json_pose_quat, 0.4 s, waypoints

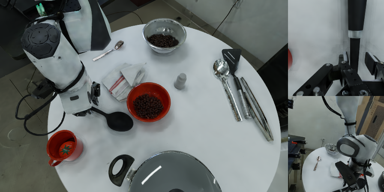R 519 -244 30, -1 0 -100, -26 96 0, 31. Camera 812 -285 579, -30 34 -89, 75 67 0
{"arm": {"position": [0.519, -0.244, 0.030], "rotation": [0.007, 0.133, -0.991, 0.001], "gripper": 0.031}}

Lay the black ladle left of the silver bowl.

{"arm": {"position": [0.522, -0.246, 0.028], "rotation": [0.001, 0.139, -0.990, -0.001], "gripper": 0.028}}
